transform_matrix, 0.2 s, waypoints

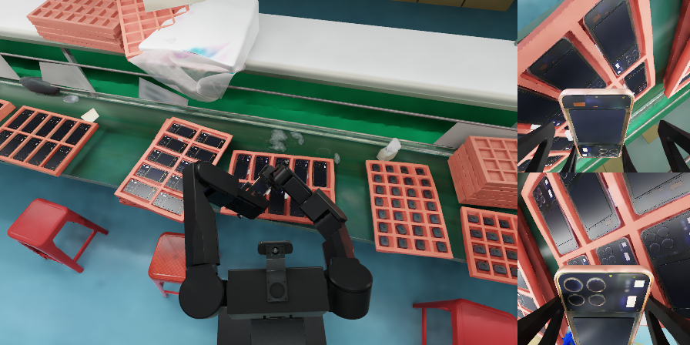R 561 0 141, 33 37 -87, -52 -70 -50, 76. L 474 68 155, 60 13 -79, 51 70 50, 97. Camera -149 40 1312, 54 0 -84, -3 -100 -2
right matrix: 0.789 -0.519 0.328 0.561 -0.613 -0.696 0.374 0.000 0.034 -0.496 -0.868 0.141; gripper: 0.076
left matrix: -0.616 0.511 0.599 0.474 0.705 0.698 0.129 0.068 -0.352 0.502 -0.790 0.155; gripper: 0.097

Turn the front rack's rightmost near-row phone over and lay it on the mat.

right matrix: 0.789 -0.519 0.327 0.561 -0.613 -0.696 0.374 0.000 0.034 -0.496 -0.868 0.141; gripper: 0.036
left matrix: -0.613 0.515 0.599 0.478 0.709 0.693 0.130 0.063 -0.348 0.504 -0.790 0.152; gripper: 0.099
